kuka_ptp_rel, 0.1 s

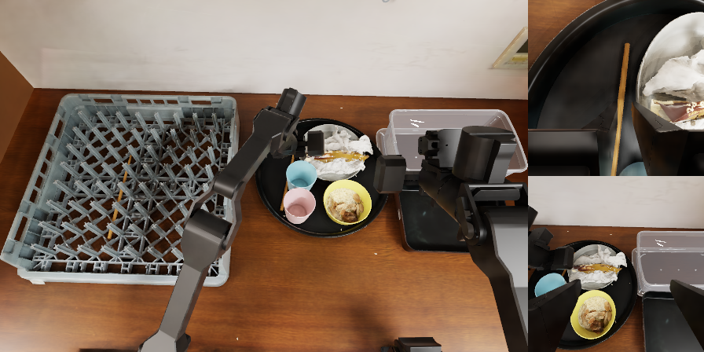R joints 0 69 74 -45 0 0, 349 -239 277, 76 1 -65, 0 -100 -1, 86. L joints -27 147 129 -49 7 -24, 512 -37 35, 29 -29 -91, -11 -96 26, 14. Camera 56 40 805, 44 0 -90, 0 -100 -1

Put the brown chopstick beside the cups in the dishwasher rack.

L: PTP_REL {A1 -0.03, A2 0.11, A3 -0.29, A4 0.41, A5 -0.01, A6 -0.02}
